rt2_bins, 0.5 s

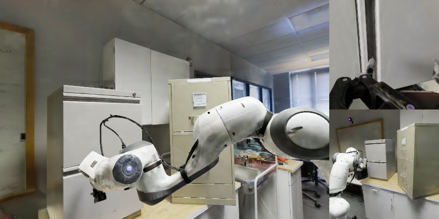R 744 364 296, 93 3 -36, -36 1 -93, 88. Camera 46 515 552, 80 -60 3, -60 -80 -3

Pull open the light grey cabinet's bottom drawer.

0 128 128 128 129 128 128 0
